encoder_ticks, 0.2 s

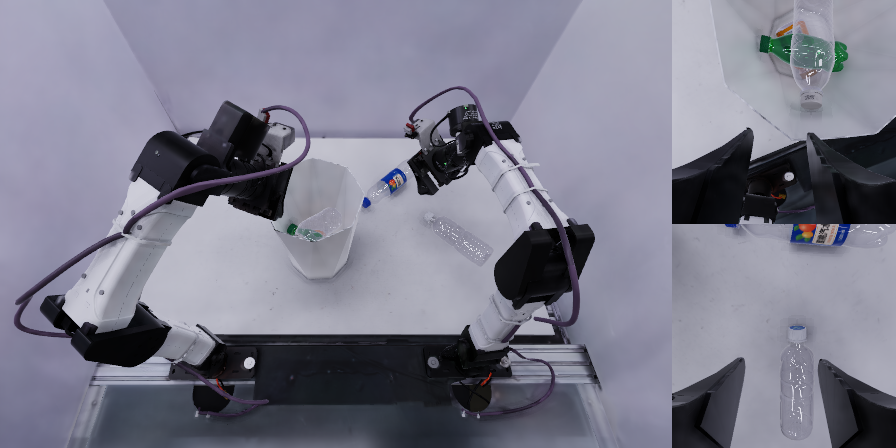R joints 7 102 99 -60 -15 -34, 402 -228 206, 41 32 -86, 69 -72 6, 62. L joints -36 85 113 -84 -5 -11, 241 139 338, 49 -25 -83, -40 -92 3, 47. Camera -111 9 854, 51 0 -86, 0 -100 0
2129,3211,3176,1365,1872,1658,62,1634,3014,3330,1088,1995,1918,47

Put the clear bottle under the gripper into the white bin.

2115,3298,3201,1303,1924,1622,64,1712,2912,3258,1077,1999,1954,47
